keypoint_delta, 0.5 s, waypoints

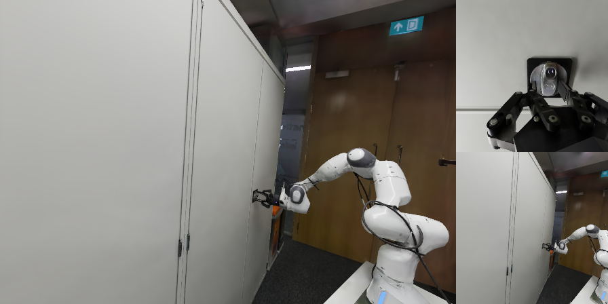R 249 408 1243, -87 0 50, -1 100 0, 46. Camera 686, 1 8 100, 100 -7 0

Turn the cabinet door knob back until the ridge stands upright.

R501502503500506502500497500
